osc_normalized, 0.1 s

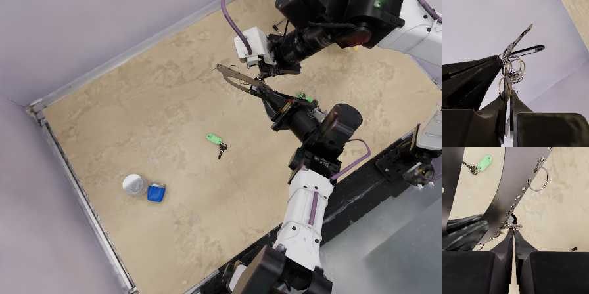R 366 -3 245, 31 53 -79, 94 -31 15, 2. L 332 21 247, 97 -4 -26, -16 68 -71, 5. Camera 159 252 809, 20 -14 -97, -55 -83 0

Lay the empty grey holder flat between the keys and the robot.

[0.002, -0.003, -0.002, 0.000, 0.000, 0.000, 1.00, -0.002, -0.002, 0.001, 0.000, 0.000, 0.000, 1.00]
